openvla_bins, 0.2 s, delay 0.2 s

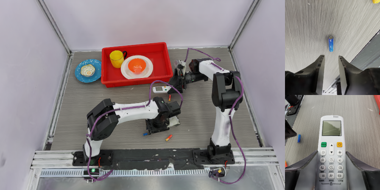R 145 -35 970, -96 25 10, -8 -62 78, 47. L 39 185 925, 0 51 86, 26 83 -50, 27. Camera 947, -4 -50 -86

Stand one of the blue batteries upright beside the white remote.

143 123 140 139 131 133 104 128 128 128 128 128 128 82
